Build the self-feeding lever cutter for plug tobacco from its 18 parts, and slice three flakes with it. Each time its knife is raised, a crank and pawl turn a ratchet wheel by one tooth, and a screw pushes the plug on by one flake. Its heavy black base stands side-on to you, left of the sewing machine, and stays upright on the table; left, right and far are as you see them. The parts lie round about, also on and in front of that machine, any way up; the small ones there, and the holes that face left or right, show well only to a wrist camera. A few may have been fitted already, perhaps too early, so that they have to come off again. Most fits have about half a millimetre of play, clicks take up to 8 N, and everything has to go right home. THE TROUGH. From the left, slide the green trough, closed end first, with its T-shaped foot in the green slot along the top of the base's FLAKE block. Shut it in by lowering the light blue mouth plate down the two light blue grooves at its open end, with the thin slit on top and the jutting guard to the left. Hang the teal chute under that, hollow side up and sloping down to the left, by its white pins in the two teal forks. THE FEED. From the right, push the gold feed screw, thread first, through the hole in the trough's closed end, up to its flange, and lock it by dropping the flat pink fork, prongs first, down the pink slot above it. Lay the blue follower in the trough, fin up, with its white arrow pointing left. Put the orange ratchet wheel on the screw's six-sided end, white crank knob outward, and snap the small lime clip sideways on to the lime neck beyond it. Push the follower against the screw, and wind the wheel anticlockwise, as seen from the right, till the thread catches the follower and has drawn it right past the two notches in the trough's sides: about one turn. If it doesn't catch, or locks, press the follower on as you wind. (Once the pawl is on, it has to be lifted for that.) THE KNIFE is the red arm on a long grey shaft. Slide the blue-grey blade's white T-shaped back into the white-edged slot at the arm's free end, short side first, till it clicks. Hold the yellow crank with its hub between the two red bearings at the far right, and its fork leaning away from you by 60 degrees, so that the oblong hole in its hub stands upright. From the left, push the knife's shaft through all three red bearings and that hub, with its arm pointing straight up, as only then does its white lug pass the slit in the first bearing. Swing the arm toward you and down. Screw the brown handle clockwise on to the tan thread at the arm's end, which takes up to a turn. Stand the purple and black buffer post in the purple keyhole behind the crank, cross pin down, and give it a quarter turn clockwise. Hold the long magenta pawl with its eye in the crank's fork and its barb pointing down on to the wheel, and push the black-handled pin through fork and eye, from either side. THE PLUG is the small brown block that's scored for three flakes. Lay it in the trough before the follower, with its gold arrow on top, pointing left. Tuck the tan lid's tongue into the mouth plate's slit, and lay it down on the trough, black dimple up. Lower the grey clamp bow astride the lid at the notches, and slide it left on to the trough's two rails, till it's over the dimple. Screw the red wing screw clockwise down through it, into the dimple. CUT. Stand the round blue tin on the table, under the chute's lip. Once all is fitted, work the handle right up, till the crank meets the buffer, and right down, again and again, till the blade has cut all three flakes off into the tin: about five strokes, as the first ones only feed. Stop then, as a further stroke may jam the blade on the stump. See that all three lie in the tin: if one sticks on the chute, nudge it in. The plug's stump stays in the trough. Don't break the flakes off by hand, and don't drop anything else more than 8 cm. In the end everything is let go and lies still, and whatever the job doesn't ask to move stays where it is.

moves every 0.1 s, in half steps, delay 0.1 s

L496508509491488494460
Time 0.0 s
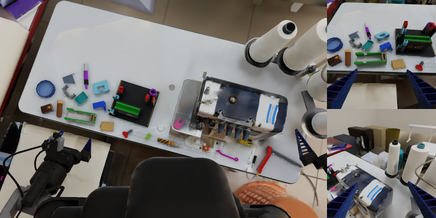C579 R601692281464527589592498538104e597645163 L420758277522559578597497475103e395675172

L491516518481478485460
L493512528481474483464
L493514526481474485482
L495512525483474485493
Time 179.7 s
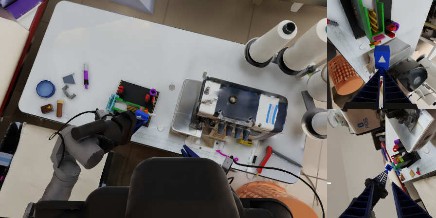C579 R515738265447519583487595470038e568685157 L480748289550579536531445578008e414715212

L477506520489496508493
L477506519487496508493
L477506520487496508493
L477506520487496508493
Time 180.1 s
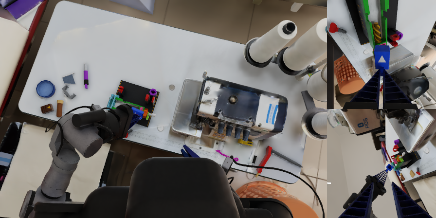C579 R515738265447519583487595470038e568685157 L476749292544584531532453583008e413715219

L479506518489496508493
L479506518489496508493
L479506518489496506493e472476546
L479506518489496506493e466470545
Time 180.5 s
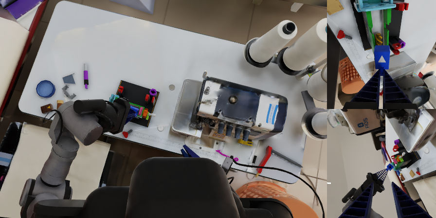C579 R515738265447519583487595470038e568685157 L471751296538589523531464588008e412713229

Re511498502 L481506516491498508493
Re511498502 L486504513491498506493
L488504510491498506493
L489504508495498505493e476474527
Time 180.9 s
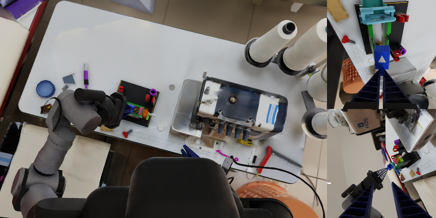C579 R515738265447519583487595470038e569685157 L468752299534592518531471591008e408709236

L491504508494498503493e470470526
L489506508494500503493
L494504509494500503493
L493502507494498503493
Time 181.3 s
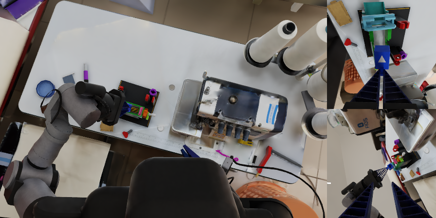C579 R515738265447519583487595470038e569685157 L466753300531594514531476592008e404705241

L493502505496498503493e483476519
L495504505496498503493e477472519
L493504505
L497502505496500503493
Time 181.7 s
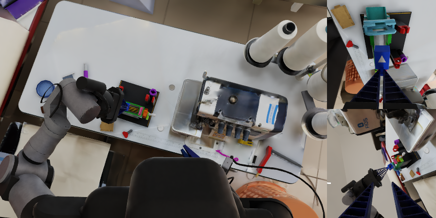C579 R515738265447519583487595470038e569685158 L464753301529595512530479593008e403702244

L497502505
L497500505
L496502501496500501493e486480513
L496502503e485476517
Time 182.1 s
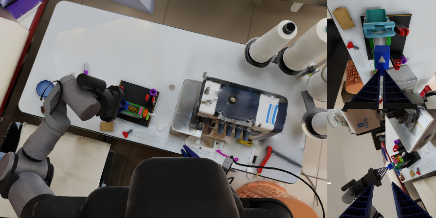C579 R515738265447519583487595470038e569685158 L464753302528595510530481593008e402701245

L495502507498500502493
L498502502496498503493
L496502503
L496502503
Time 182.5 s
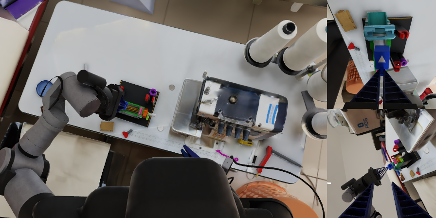C579 R515738265447519583487595470038e569685158 L462753303526596509529483594008e401697248

L496502503496500501493e492484512
L497502505e493480516
L497502507
hold
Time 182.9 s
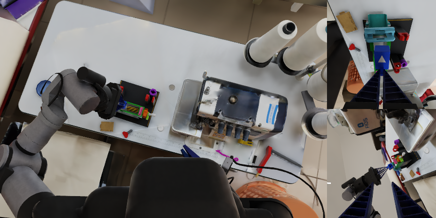C579 R515738265447519583487595470038e569685158 L461754303526596507530485594008e400695250

hold
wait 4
L500506500500502502493
L498512498
L498516500
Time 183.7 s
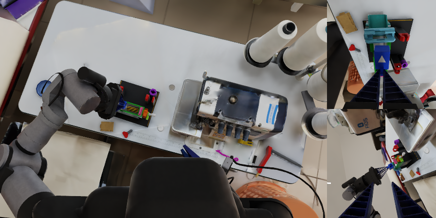C579 R515738265447519583487595470038e569685158 L461755303525596507531485594008e400695250

L500518498
L499514496
L499510496
L500510498493500503493
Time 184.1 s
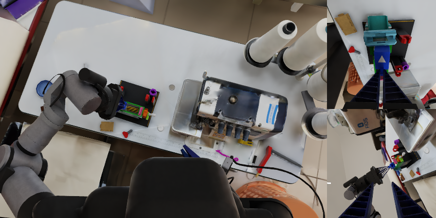C579 R515738265447519583487595470038e569685158 L461757303525596507531485594008e401696250

L500514500485500505493
L503514504483500505493
L501516506481500506493e524484542
L500516502489500504493e511484528
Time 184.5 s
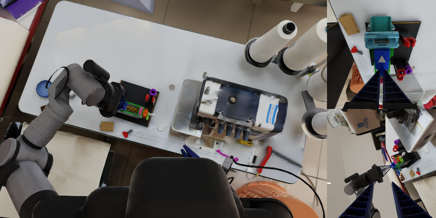C579 R515738265447519583487595470038e569685158 L462760303522597495531498595008e404695254

L496514503
L498514500
L500508500
L502508498
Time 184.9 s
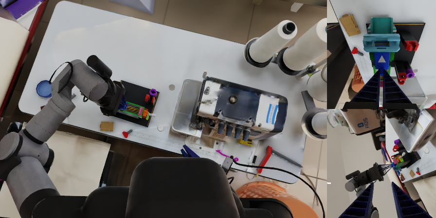C579 R515738265447519583487595470038e569685158 L461762304521598494531499595008e405694257

L502510498
L500512500
L500512500e496496503
L500508500e496494503
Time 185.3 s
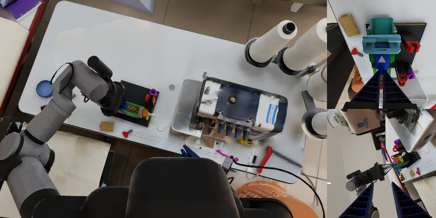C579 R515738265447519583487595470038e569685158 L462764304521598494531499595008e405694257

hold
hold
hold
R493506505508494486484
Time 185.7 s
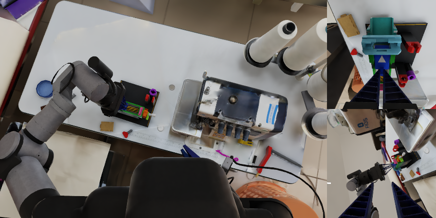C579 R515738265447519583487595470038e570685158 L462764304521598494531499595008e405694257

R486512513515488473484
R483514517517486470491
R481514518517486470500
R481514516519484470500
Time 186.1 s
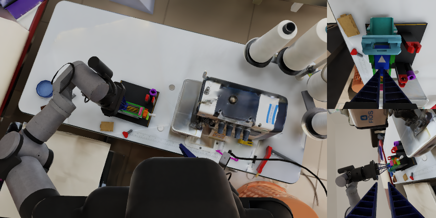C579 R512742268444521580510598481023e573689161 L462764304521598494531499595007e405694257

R481512516519484470500
R483516515517484468500
R481514516517484470500
R481512518517484470500
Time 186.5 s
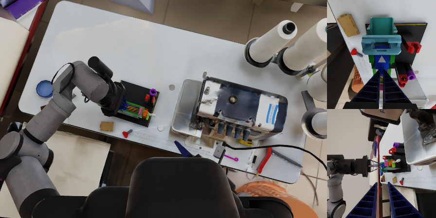C579 R509745271440524577531595494023e579693167 L462764304521598494531499595007e405694257

R481512516517484470500
R479510516517482470500
R479512516515482471500e632506665
R476508515517478470500
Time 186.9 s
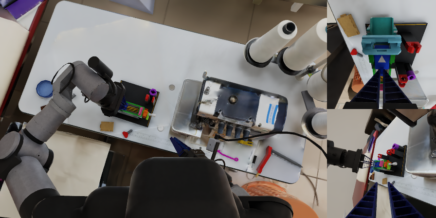C579 R506748275438530573553584511023e595696186 L462764304521598494531499595007e405694257

R475512509515478469500
R478512512515480471500
R478512512515480471500
R480512514515480471500
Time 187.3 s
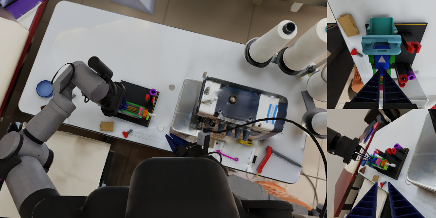C579 R502751277436536568567570526023e606696210 L462764304521598494531499595007e405694257

R480510514513478471500
R483510515513478471500
R483508517515478471500
R483510515513478471500
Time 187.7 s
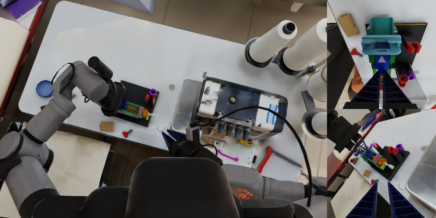C579 R499755281435546561576547545023e606696229 L462764304521598494531499595007e405694257

R483510515511478473500
R481508516511478473500
R483510515513476471500
R483510515513476471500
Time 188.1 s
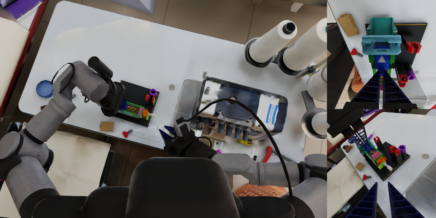C579 R496757284436555555575527560023e602693244 L462764304521598494531499595007e405694257

R485510517511476472500
R485510517511476473500
R487510519512478475500
R492508510505486485500
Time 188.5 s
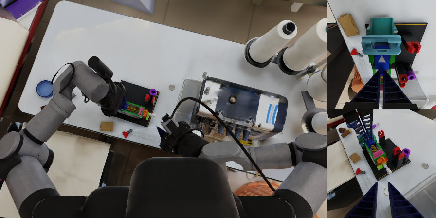C579 R493760287440563549567507574023e596689256 L462764304521598494531499595007e405694257

R494506509505486485500
R494508509507484480500
R490506514507484482500
R492506512505486485500
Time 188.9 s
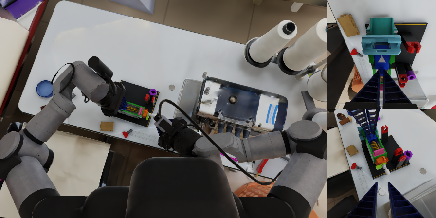C579 R492762289443569545559496580023e591686264 L462764304521598494531499595007e405694257

R494506511505486485500
R494506509506486487500
R494506509504488489500
R495506507502490489500
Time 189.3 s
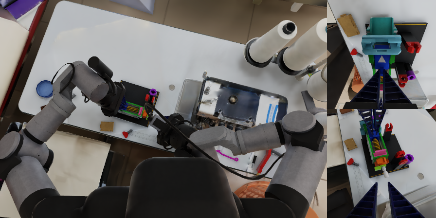C579 R492763291446572543552489585023e587683269 L462764304521598494531499595007e405694257

R495504507504490489500
R495504505504490491500
R495504505502492491500
R495504505502492491500
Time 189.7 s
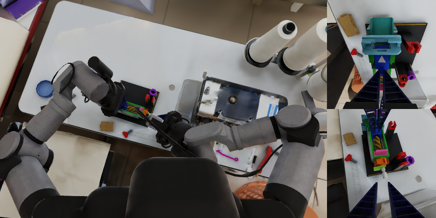C579 R491764292448575541545483588023e584680272 L462764304521598494531499595007e405694257

R495502505503492493500
R498504502501496496500
R496502503501496496500
R496504503501494494500
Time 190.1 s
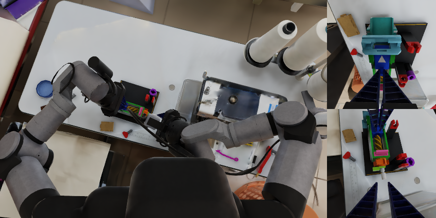C579 R491765293450577540540480589023e581679274 L462764304521598494531499595007e405694257

R495502505502492491500
R497504505502492491500
R495502505503492493500e491502504
R496504503503494493500e492504501
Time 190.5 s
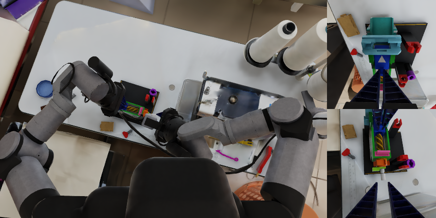C579 R491766294453580538533476591023e578677277 L462764304521598494531499595007e405694257

R494502503501494494500
R494502503501494494500
R496500503
hold
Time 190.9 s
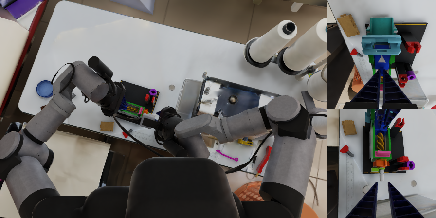C579 R490766295455581537529474592023e576677277 L462764304521598494531499595007e405694257

hold
hold
R496506501
R493510503500498502500
R493512503
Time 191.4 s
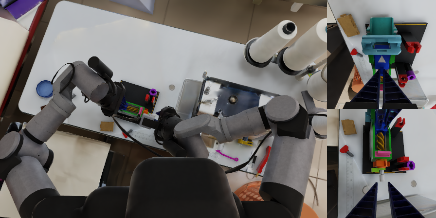C579 R490767296455581537529473592023e576677277 L462764304521598494531499595007e405694257

R494512501500498502500
R494510501
R496508501
R496506501e504514491
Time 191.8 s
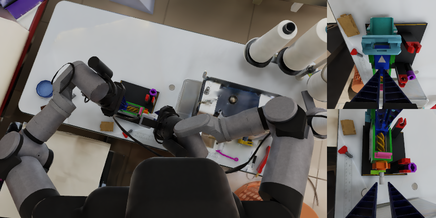C579 R489769296454580537528473592023e575679277 L462764304521598494531499595007e405694257

R496508499e506516491
R494506501
R494504503
R494504503
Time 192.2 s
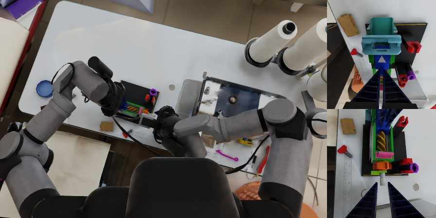C579 R488770297454581537528473592023e575680276 L462764304521598494531499595007e405694257

R494504501498498502500
R496502499
R498504500
R498504502
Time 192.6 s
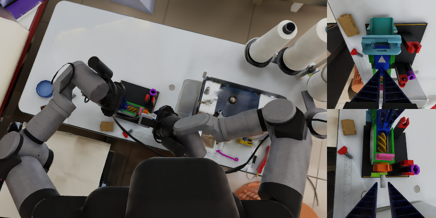C579 R488771297453580537527474593023e575680276 L462764304521598494531499595007e405694257

R496506503
R494506499
R496506499
R496506499
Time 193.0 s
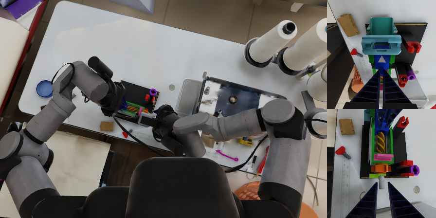C579 R487771298453580537528474592023e575681276 L462764304521598494531499595007e405694257

R496506501
R498504498500500502476
R497502496500500500476e503510493
R499502496500500500490
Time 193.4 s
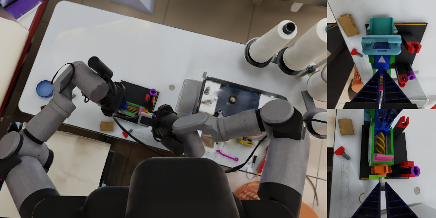C579 R487772298453580537527473592011e574682276 L462764304521598494531499595007e405694257

R500500498500502500490
R500500498498502500490
hold
hold
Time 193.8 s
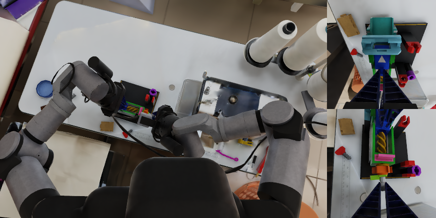C579 R487772297453580537528474592010e575682275 L462764304521598494531499595007e405694257

hold
hold
R498498502500508502490
R499496504500518502490
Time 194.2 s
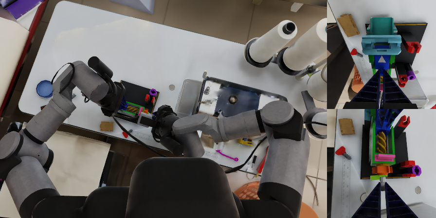C579 R487772298454580538530474592010e575683275 L462764304521598494531499595007e405694257

R501496504500512502490
R501494506
R502492510500498502490
R501490508
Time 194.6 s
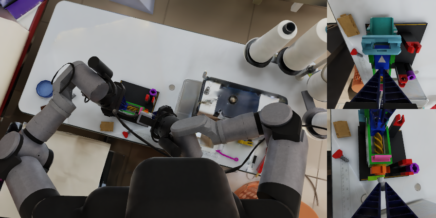C579 R487772298455580540534475590010e575684274 L462764304521598494531499595007e405694257

R501488508502498502490
R499488506
R499490504
R499488504500498502490
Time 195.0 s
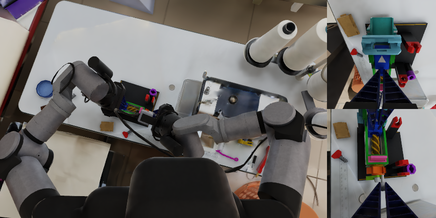C579 R488770299454579540534474590010e576683275 L462764304521598494531499595007e405694257

R498490502
R498494500
hold
hold
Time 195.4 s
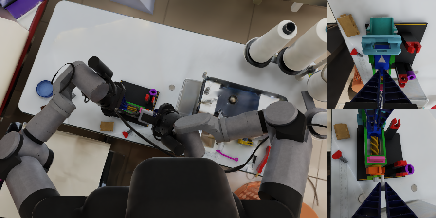C579 R488769300453579540534474591010e576682275 L462764304521598494531499595007e405694257

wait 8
R498500502500496498490
R498498502499494496490
hold
hold
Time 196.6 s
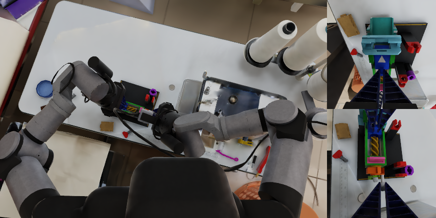C579 R488769300454580538531474591010e576681276 L462764304521598494531499595007e405694257

L502500498
L504500497
L506500497
L506500497
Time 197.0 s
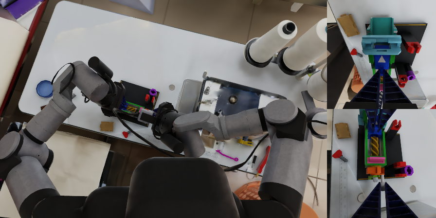C579 R488768300454580538531474591010e576681276 L462764304521598494530499595007e405694257

L507500497
L511500496500502502493
L513500495
L513500495
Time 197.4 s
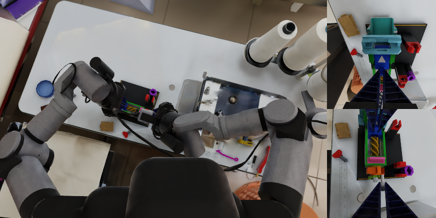C579 R488769300454580538531474592010e576681276 L462764304519598495531499595007e406694257

L513500495
L513500494
L515500493
L511500496
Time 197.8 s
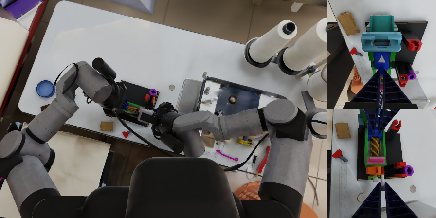C579 R488769300454580538531474592010e576680276 L463764303520598495531499595007e406694258

L507500497
L507500497
L507500497
L507500497
L507500497
L507500497
L507500497
L507500497
L507500497
L507500497
L507500497
L507500497
L507500497
R498494500501498504490 L506500497499500496493
R498490500501498506490 L504500497497502493493
R500492500 L504500497497500493493
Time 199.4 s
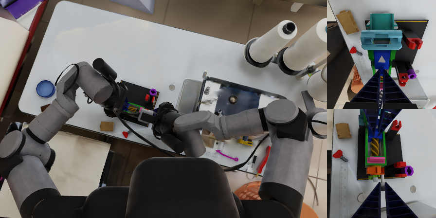C579 R488768300452579538530474592010e576680276 L464764303522597494532499595007e406694258

R498492498
R498488498500498502490 L504500497
R498490498 L504500497
R498492498 L506500497
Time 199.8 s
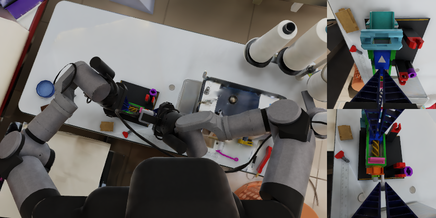C579 R487767299451579538530474592010e577680275 L464764303523597493531499595007e406694257

R498492498 L506500497
R497490496 L506500497
R497492496500498498490 L507500497
R497492494 L507500497
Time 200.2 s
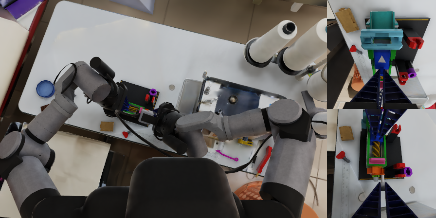C579 R487766299451579537529474592010e577679276 L464764303523597493530499595008e406694257

R497492494 L507500497
R497492493 L507500497
R495492493 L509500496
R494494491 L509500496
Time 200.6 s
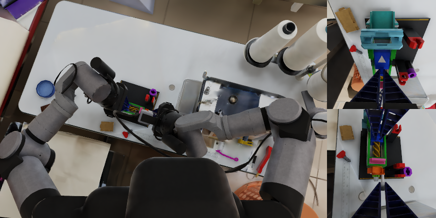C579 R487766299452579537529474592010e577679276 L464764303522597493530499595008e406694257

R494494489500498500490 L509500496
R494494489 L509500496
R494494487 L511500496
R491494485498498498491 L511500496
